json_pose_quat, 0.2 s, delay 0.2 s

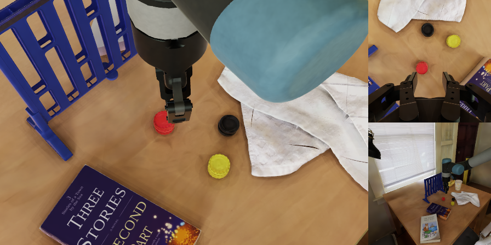R 611 72 124, -1 0 -100, -85 52 1, 42. Camera 414 219 536, 35 -29 -89, -63 -77 1
{"arm": {"position": [0.611, 0.072, 0.124], "rotation": [0.002, 0.489, -0.872, -0.002], "gripper": 0.042}}

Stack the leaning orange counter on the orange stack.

{"arm": {"position": [0.612, 0.070, 0.128], "rotation": [-0.001, 0.488, -0.873, 0.000]}}
